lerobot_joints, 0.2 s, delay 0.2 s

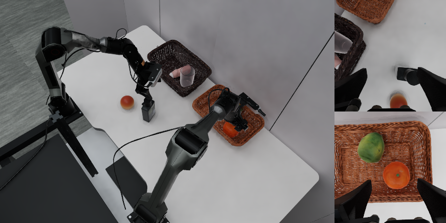R joints 12 122 -99 -9 53 18, 496 -228 121, 32 -2 -95, -1 -100 1, 87. L joints -26 98 -68 -21 45 47, 330 82 168, 20 -38 -90, -88 -48 1, 96. Camera -82 -496 1119, 34 40 -85, 76 -65 0
{"right_j1.pos": 11.6, "right_j2.pos": 121.8, "right_j3.pos": -99.1, "right_j4.pos": -9.0, "right_j5.pos": 52.9, "right_j6.pos": 17.9, "right_grip.pos": 88, "left_j1.pos": -25.6, "left_j2.pos": 97.6, "left_j3.pos": -68.1, "left_j4.pos": -21.1, "left_j5.pos": 45.3, "left_j6.pos": 46.8, "left_grip.pos": 96}

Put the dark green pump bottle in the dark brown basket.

{"right_j1.pos": 11.6, "right_j2.pos": 121.8, "right_j3.pos": -99.1, "right_j4.pos": -9.0, "right_j5.pos": 52.9, "right_j6.pos": 17.9, "right_grip.pos": 88, "left_j1.pos": -28.1, "left_j2.pos": 93.6, "left_j3.pos": -62.6, "left_j4.pos": -22.7, "left_j5.pos": 43.6, "left_j6.pos": 48.5, "left_grip.pos": 96}
